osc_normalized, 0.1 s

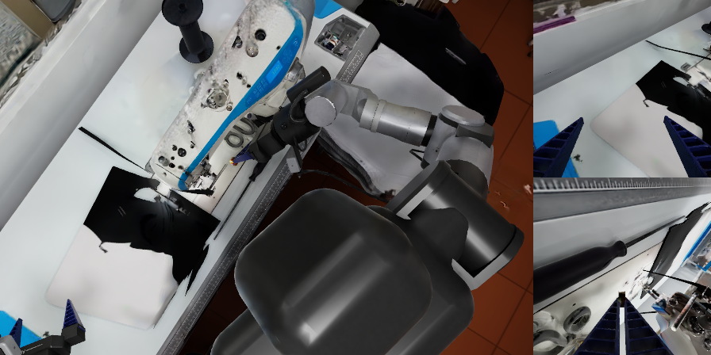R 341 -92 41, 19 73 -65, -33 68 66, 8. L 339 414 202, 74 -33 -58, -37 -93 5, 103. Camera 137 -3 1114, 11 -10 -99, -68 -74 0

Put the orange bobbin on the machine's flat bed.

[0.000, 0.000, 0.000, 0.000, 0.000, 0.000, 1.00, 0.000, 0.000, 0.000, 0.000, 0.000, 0.000, -1.00]
